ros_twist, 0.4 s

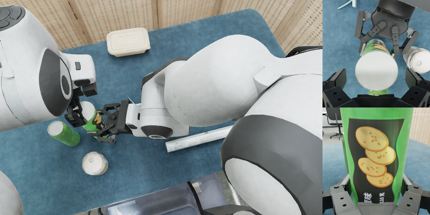R 436 187 101, 26 94 -23, 96 -27 0, 63. L 438 183 228, 0 1 -100, -100 -8 0, 85. Camera 165 -6 776, 39 -6 -92, -18 -98 -1

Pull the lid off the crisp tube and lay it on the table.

right_twist: {linear: {x: 0.000, y: 0.000, z: 0.000}, angular: {x: 0.00, y: 0.00, z: 0.00}}
right_gripper: {position: 0.023}
left_twist: {linear: {x: 0.000, y: 0.004, z: -0.019}, angular: {x: 0.00, y: 0.00, z: 0.00}}
left_gripper: {position: 0.085}
